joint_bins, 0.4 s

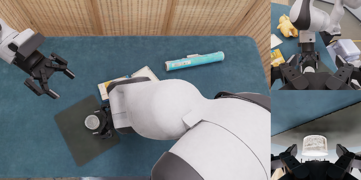R joints 25 27 15 -137 112 143 -28, 330 159 32, -4 78 -63, -100 -5 0, 85. L joints -5 5 23 -123 -36 80 81, 397 220 291, -42 -72 -56, -91 28 32, 85. Camera 167 -16 874, 36 1 -93, 4 -100 1

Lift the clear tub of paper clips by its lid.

128 133 128 131 131 128 124 255 128 128 128 128 128 128 128 255
